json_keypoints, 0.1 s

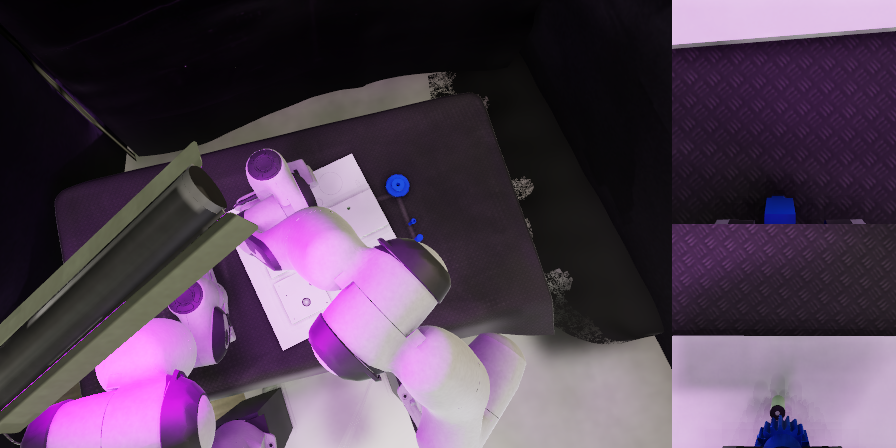R 538 -33 60, 0 -1 -100, 13 -99 1, 15. L 345 187 35, 0 -1 -100, -100 -5 0, 28. Camera 194 -61 1257, 20 -7 -98, -32 -95 0
{"right": {"points": [537.5, -32.0, 180.2, 535.7, -15.6, 60.1, 540.1, -49.9, 60.3]}, "left": {"points": [344.5, 188.0, 154.8, 320.8, 185.9, 34.8, 368.4, 188.1, 34.9]}}

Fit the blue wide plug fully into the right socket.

{"right": {"points": [545.4, -29.3, 172.2, 544.1, -19.6, 52.2, 546.8, -39.4, 52.2]}, "left": {"points": [349.0, 186.7, 147.9, 325.0, 185.7, 28.0, 372.3, 187.8, 27.8]}}
